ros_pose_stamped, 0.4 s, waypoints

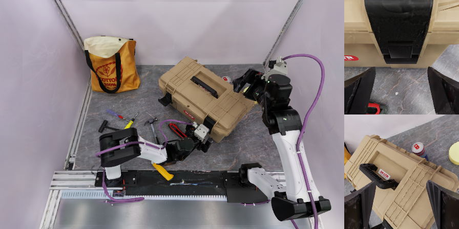R 306 -255 354, 95 8 -32, -6 -92 -40, 82. L 200 -116 109, 72 -67 -19, -68 -73 -1, 80. Camera -166 9 954, 49 3 -87, 1 -100 -3
right_pose: {position: {x: 0.3064, y: -0.2551, z: 0.3537}, orientation: {x: -0.799, y: 0.141, z: -0.566, w: 0.148}}
right_gripper: {position: 0.0820}
left_pose: {position: {x: 0.2002, y: -0.1157, z: 0.1095}, orientation: {x: 0.716, y: -0.285, z: 0.595, w: 0.229}}
left_gripper: {position: 0.0798}

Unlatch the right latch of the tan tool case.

right_pose: {position: {x: 0.3064, y: -0.2551, z: 0.3539}, orientation: {x: -0.799, y: 0.142, z: -0.566, w: 0.148}}
left_pose: {position: {x: 0.2091, y: -0.1249, z: 0.1062}, orientation: {x: 0.718, y: -0.289, z: 0.592, w: 0.224}}
left_gripper: {position: 0.0804}
